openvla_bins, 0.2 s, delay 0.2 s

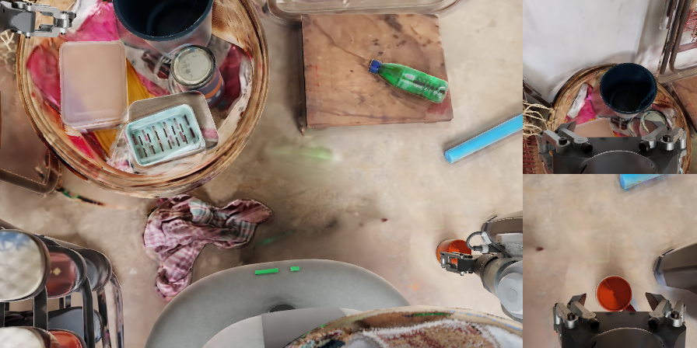R 427 168 1160, -1 -6 100, 100 -6 1, 85. L -309 -232 760, 12 -35 93, 97 23 -4, 97. Camera 1230, 0 -25 -97

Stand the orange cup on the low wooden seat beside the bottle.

127 128 128 128 128 128 100 128 128 128 128 128 128 255
